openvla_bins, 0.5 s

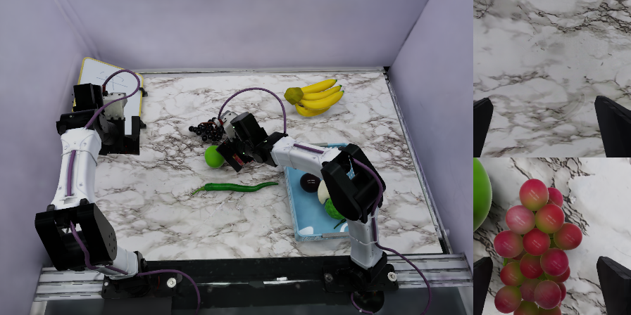R 16 -20 1067, -37 -10 92, 69 -70 20, 89. L -325 -22 918, 0 4 100, 100 0 0, 89. Camera 964, 0 -49 -87

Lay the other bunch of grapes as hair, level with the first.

128 129 131 128 128 128 255 128 128 128 128 128 128 255
